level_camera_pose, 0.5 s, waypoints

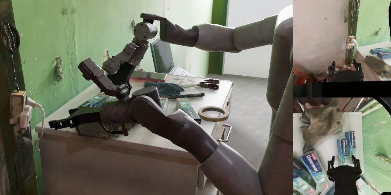R -117 507 1261, -46 89 2, -79 -42 44, 71. L -209 426 904, -85 30 44, 46 0 89, 72. Camera 572, 0 38 93, 100 0 0
R471627565454589502421458544071 L448606476415530544546500589072

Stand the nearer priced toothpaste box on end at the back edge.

R471628570479596521416472546052
